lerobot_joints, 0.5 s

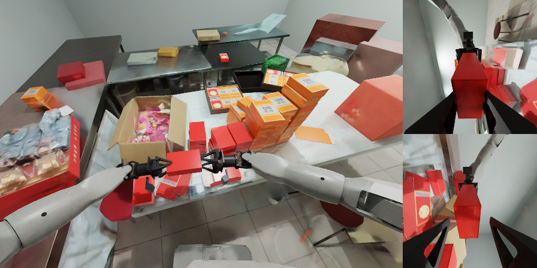R joints -46 -42 84 90 52 37 -29, 472 63 236, -7 100 1, 1 -1 100, 79. L joints 21 66 -59 -92 -64 -43 -47, 457 211 231, 15 -99 1, 1 -1 -100, 42. Torso joints -331. Base. Camera 158 62 828, 63 1 -77, 1 -100 -1
{"right_j1.pos": -45.6, "right_j2.pos": -42.0, "right_j3.pos": 83.7, "right_j4.pos": 90.0, "right_j5.pos": 51.9, "right_j6.pos": 36.9, "right_j7.pos": -29.0, "right_grip.pos": 88, "left_j1.pos": 21.4, "left_j2.pos": 65.8, "left_j3.pos": -58.7, "left_j4.pos": -92.4, "left_j5.pos": -63.9, "left_j6.pos": -43.0, "left_j7.pos": -46.7, "left_grip.pos": 46, "t1.pos": -331.1, "forward.pos": 0.0, "left.pos": 0.0, "turn_left.pos": 0.0}

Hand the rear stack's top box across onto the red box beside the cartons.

{"right_j1.pos": -48.1, "right_j2.pos": -47.0, "right_j3.pos": 86.2, "right_j4.pos": 90.8, "right_j5.pos": 52.0, "right_j6.pos": 38.8, "right_j7.pos": -32.7, "right_grip.pos": 94, "left_j1.pos": 12.3, "left_j2.pos": 74.4, "left_j3.pos": -58.5, "left_j4.pos": -99.8, "left_j5.pos": -51.4, "left_j6.pos": -25.3, "left_j7.pos": -43.1, "left_grip.pos": 28, "t1.pos": -331.1, "forward.pos": 0.0, "left.pos": 0.0, "turn_left.pos": 0.0}
